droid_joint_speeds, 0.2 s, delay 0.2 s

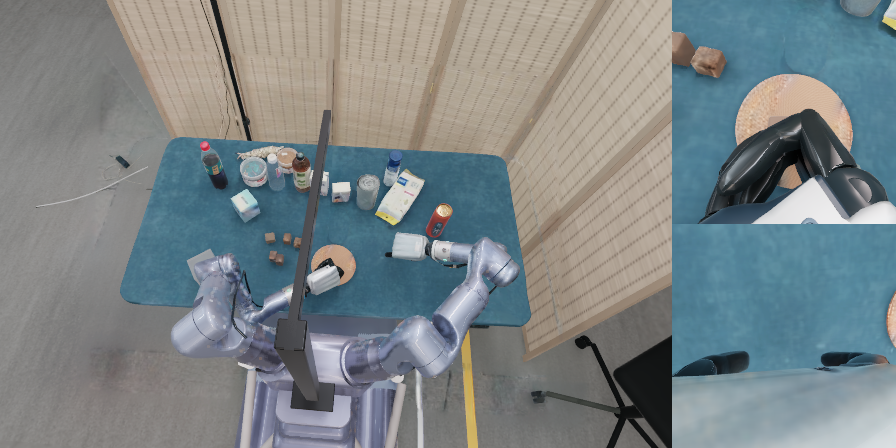R joints 53 -72 -19 -52 -127 78 10, 369 -230 107, 0 0 -100, 5 100 0, 60, tips -13 89 123, -24 139 140, -27 79 87, -39 82 70, -56 79 65. L joints -58 -118 21 -72 72 83 86, 332 11 48, 67 2 -74, 13 -99 10, 30, tips 8 97 112, 28 125 138, 30 80 88, 41 82 68, 57 79 64. Camera -170 -46 1295, 47 3 -88, 10 -100 2

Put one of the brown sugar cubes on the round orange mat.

[0.00, 0.00, 0.00, 0.00, 0.00, 0.00, 0.00, 0.34, 0.000, 0.000, 0.000, 0.000, 0.000, 0.000, 0.000, 0.000, 0.000, 0.000, 0.000, 0.000, 0.000, 0.000, 0.000, 0.09, -0.23, 0.10, 0.47, 0.04, -0.08, -0.14, 1.00, 0.000, 0.000, 0.000, 0.000, 0.000, 0.000, 0.000, 0.000, 0.000, 0.000, 0.000, 0.000, 0.000, 0.000, 0.000]
